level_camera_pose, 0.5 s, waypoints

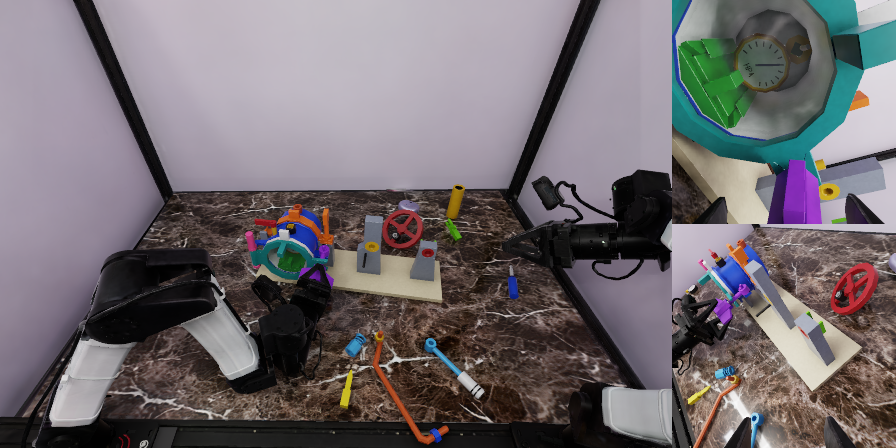R 311 417 429, -75 47 46, 65 39 66, 42. L -59 545 462, 17 2 98, 32 -95 -3, 72. Camera 634, -1 65 76, 100 2 0
R578604357425547546565539566042 L485636365517502598532405497072

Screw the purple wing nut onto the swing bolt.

R578604357425547546564539566042 L485635365517502599533406497055
